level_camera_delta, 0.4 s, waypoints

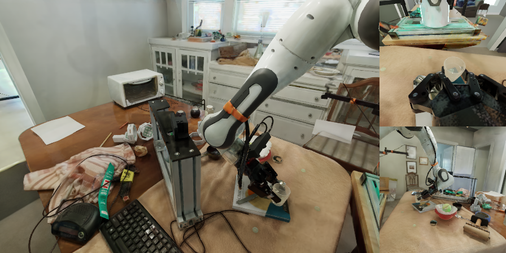R 286 498 405, 68 50 -53, -60 -2 -80, 49. Camera 573, -1 51 86, 100 1 0

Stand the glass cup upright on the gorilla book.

R500512500500500501460
